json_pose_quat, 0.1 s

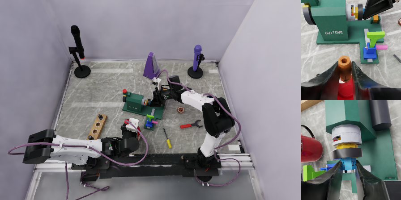R 322 -28 113, 9 86 -50, 85 -33 -41, 24. L 165 74 154, 94 -25 -24, -27 -96 -4, 22. Camera -165 17 978, 51 -4 -86, -2 -100 3
{"right": {"position": [0.322, -0.028, 0.113], "rotation": [0.414, -0.766, -0.406, -0.277], "gripper": 0.024}, "left": {"position": [0.165, 0.074, 0.154], "rotation": [0.067, 0.779, -0.118, 0.613], "gripper": 0.022}}

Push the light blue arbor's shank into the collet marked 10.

{"right": {"position": [0.321, -0.030, 0.111], "rotation": [0.411, -0.771, -0.402, -0.273], "gripper": 0.046}, "left": {"position": [0.165, 0.073, 0.154], "rotation": [0.068, 0.779, -0.117, 0.613], "gripper": 0.000}}
